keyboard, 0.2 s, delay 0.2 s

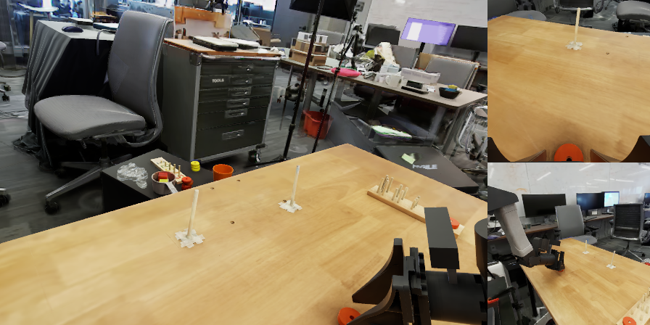R 213 361 302, -82 42 39, 43 0 90, 53. Camera 385, 6 43 90, 99 -13 0

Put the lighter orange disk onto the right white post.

> r1 x1
